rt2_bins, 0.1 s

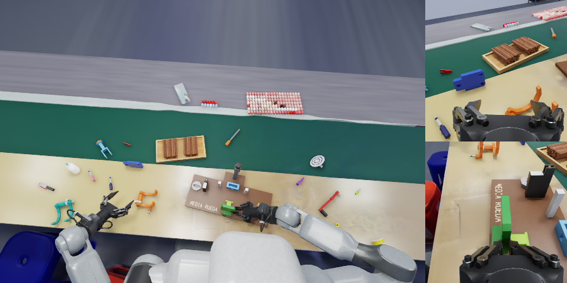R 294 -54 52, 13 70 -70, 98 -17 1, 13. L 303 453 141, 76 -32 -57, -40 -91 -3, 89. Camera 69 37 1256, 44 2 -90, 8 -100 1

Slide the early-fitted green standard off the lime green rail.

0 128 128 128 128 128 128 178 128 128 128 128 128 128 0
